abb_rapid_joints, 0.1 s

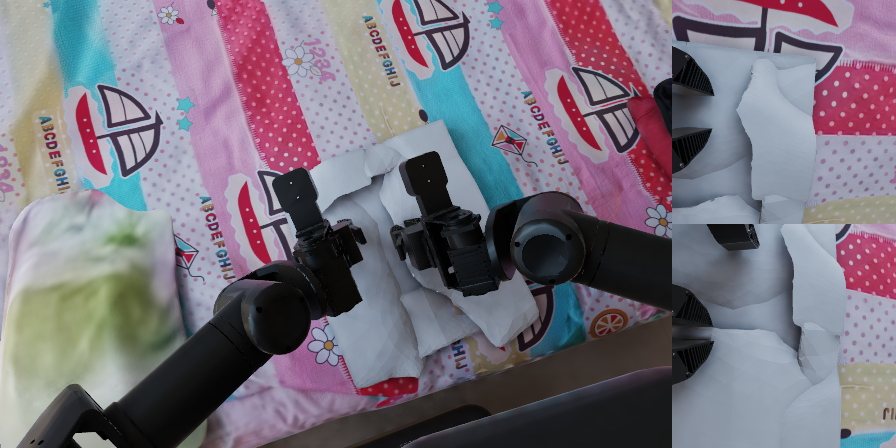R joints -17 -40 52 -105 -84 34 -52, 381 -140 39, 44 9 -89, 9 -99 -6, 12. L joints -35 22 -75 -87 96 13 57, 418 -31 35, 44 -19 -88, 0 -98 21, 28. Camera 160 54 929, 29 -10 -95, -34 -94 0
T_ROB_R: MoveAbsJ [-16.8,-40.4,51.6,-104.5,-84.3,33.9,-51.6], vmax, fine, tool0;
T_ROB_R: g_MoveTo 11.6;
T_ROB_L: MoveAbsJ [-35.1,21.5,-74.5,-87.0,95.7,13.0,57.4], vmax, fine, tool0;
T_ROB_L: g_MoveTo 27.7;

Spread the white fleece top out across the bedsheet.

T_ROB_R: MoveAbsJ [-16.9,-40.7,51.5,-105.0,-84.8,34.3,-52.2], vmax, fine, tool0;
T_ROB_R: g_MoveTo 0.0;
T_ROB_L: MoveAbsJ [-35.1,21.5,-74.5,-86.9,95.7,13.0,57.4], vmax, fine, tool0;
T_ROB_L: g_MoveTo 28.0;
